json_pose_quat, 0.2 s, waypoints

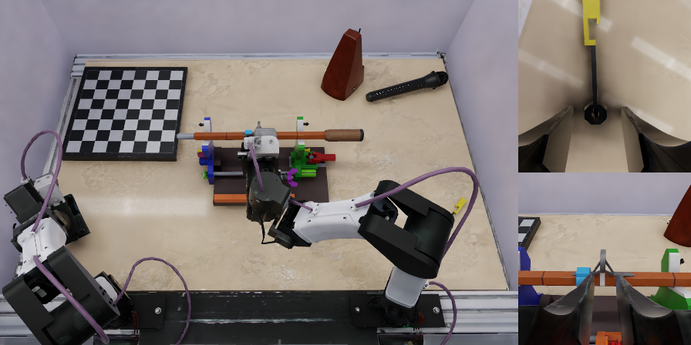R 330 -10 195, 100 1 5, 1 -100 1, 22. L 180 444 18, 44 25 -86, 47 -88 -2, 45. Camera -165 -13 957, 48 1 -88, 0 -100 -1
{"right": {"position": [0.330, -0.010, 0.195], "rotation": [0.000, 0.691, 0.007, 0.723], "gripper": 0.022}, "left": {"position": [0.180, 0.444, 0.018], "rotation": [0.072, -0.937, -0.230, -0.255], "gripper": 0.045}}

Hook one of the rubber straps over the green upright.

{"right": {"rotation": [-0.001, 0.691, 0.007, 0.723]}, "left": {"position": [0.177, 0.443, 0.014], "rotation": [0.068, -0.939, -0.231, -0.245], "gripper": 0.046}}
